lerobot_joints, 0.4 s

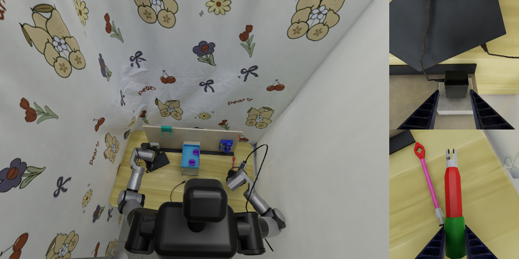R joints -16 -42 24 -122 -18 93 -22, 360 -292 79, 42 -22 -88, -47 -88 0, 26. L joints -34 32 -4 -79 30 72 -98, 537 307 86, 45 -2 -89, 4 100 0, 45. Camera -82 22 1413, 52 -1 -85, 2 -100 2
{"right_j1.pos": -15.8, "right_j2.pos": -42.3, "right_j3.pos": 23.6, "right_j4.pos": -121.7, "right_j5.pos": -17.9, "right_j6.pos": 93.2, "right_j7.pos": -21.9, "right_grip.pos": 25, "left_j1.pos": -34.2, "left_j2.pos": 32.2, "left_j3.pos": -4.3, "left_j4.pos": -79.4, "left_j5.pos": 29.9, "left_j6.pos": 72.2, "left_j7.pos": -98.0, "left_grip.pos": 44}

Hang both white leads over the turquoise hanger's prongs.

{"right_j1.pos": -15.8, "right_j2.pos": -42.3, "right_j3.pos": 23.6, "right_j4.pos": -121.7, "right_j5.pos": -17.9, "right_j6.pos": 93.2, "right_j7.pos": -21.9, "right_grip.pos": 0, "left_j1.pos": -28.8, "left_j2.pos": 33.7, "left_j3.pos": -5.8, "left_j4.pos": -93.4, "left_j5.pos": 32.2, "left_j6.pos": 80.2, "left_j7.pos": -97.4, "left_grip.pos": 44}
